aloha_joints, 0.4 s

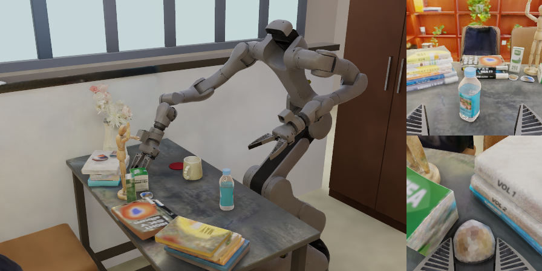R joints -13 -29 -37 -78 59 -57 -21, 713 -168 18, 60 14 -79, 23 -97 0, 55. L joints 127 -4 -9 -163 -6 17 -6, 340 268 199, 93 1 -37, 2 -100 0, 119. Camera 1450 1490 868, -52 -78 -34, -83 56 0
[2.216, -0.075, -0.163, -2.838, -0.105, 0.301, -0.110, 0.99, -0.219, -0.514, -0.644, -1.366, 1.031, -0.988, -0.359, 0.46]

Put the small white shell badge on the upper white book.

[2.216, -0.075, -0.163, -2.838, -0.105, 0.301, -0.110, 0.99, -0.251, -0.558, -0.523, -1.540, 1.154, -1.139, -0.489, 0.41]
